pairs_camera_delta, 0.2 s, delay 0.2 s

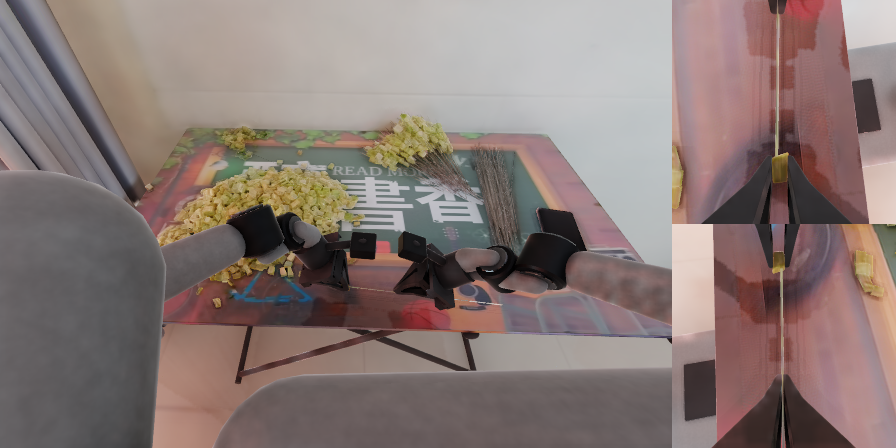R 121 123 626, -70 41 58, 15 -72 68, 1. L 14 116 638, 49 65 58, -14 72 -68, 9. Base. Camera 586, 0 -69 -72

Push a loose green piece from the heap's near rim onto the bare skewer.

R: position x=+0 y=+0 z=+0 rotation rx=+0.0 ry=-0.1 rz=+0.0 grip=-1 | L: position x=+12 y=+0 z=-1 rotation rx=+0.5 ry=+0.1 rz=-0.2 grip=-3 | base forward=+0 left=+0 turn_left=+0.0
